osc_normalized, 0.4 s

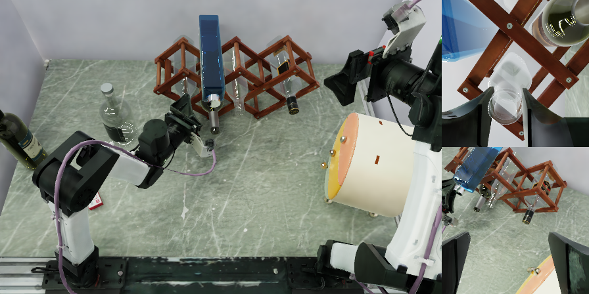R 287 -271 453, 83 45 -32, 47 -88 -1, 86. L 433 60 163, 84 -55 -5, 2 12 -99, 29. Camera -180 -4 949, 51 -3 -86, -1 -100 3

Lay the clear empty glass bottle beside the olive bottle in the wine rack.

[0.000, 0.000, 0.000, 0.000, 0.000, 0.000, -1.00, -0.009, 0.008, -0.106, 0.019, 0.057, 0.011, 1.00]
